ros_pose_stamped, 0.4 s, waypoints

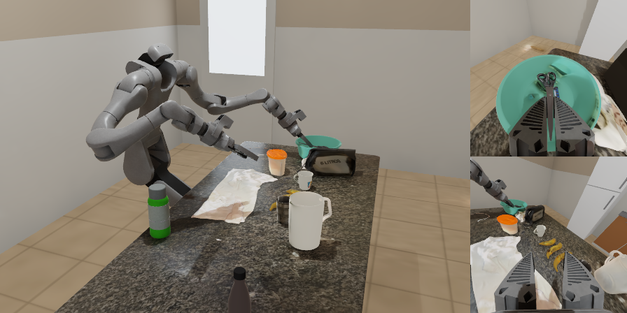R 458 -93 225, 61 54 -58, 75 -63 21, 79. L 589 599 76, 60 33 -73, 49 -87 1, 17. Camera 970 -1665 829, -32 88 -34, 94 34 0
right_pose: {position: {x: 0.4578, y: -0.0928, z: 0.2253}, orientation: {x: -0.784, y: -0.418, z: -0.447, w: 0.104}}
right_gripper: {position: 0.0788}
left_pose: {position: {x: 0.5893, y: 0.5986, z: 0.0758}, orientation: {x: -0.900, y: -0.236, z: -0.355, w: 0.090}}
left_gripper: {position: 0.0167}

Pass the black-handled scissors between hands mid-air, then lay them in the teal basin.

right_pose: {position: {x: 0.4575, y: -0.0926, z: 0.2252}, orientation: {x: -0.784, y: -0.418, z: -0.447, w: 0.104}}
right_gripper: {position: 0.0804}
left_pose: {position: {x: 0.5883, y: 0.6031, z: 0.0649}, orientation: {x: -0.902, y: -0.237, z: -0.349, w: 0.090}}
left_gripper: {position: 0.0021}
